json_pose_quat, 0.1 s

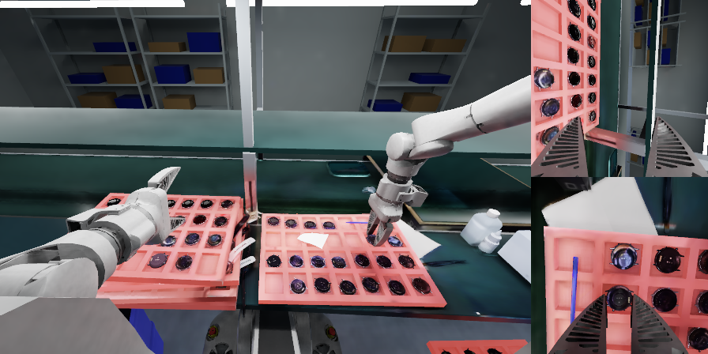R 255 -338 36, 0 0 -100, -100 -6 0, 41. L 181 244 275, 93 -2 -37, 37 1 93, 119. Base. Camera -236 26 602, 84 0 -55, 0 -100 0
{"right": {"position": [0.255, -0.338, 0.036], "rotation": [0.000, 0.727, -0.687, 0.002], "gripper": 0.041}, "left": {"position": [0.181, 0.244, 0.275], "rotation": [0.405, 0.585, 0.584, 0.392], "gripper": 0.119}, "base": [0.000, 0.000, 0.000]}

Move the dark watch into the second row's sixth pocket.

{"right": {"position": [0.254, -0.338, 0.033], "gripper": 0.037}}
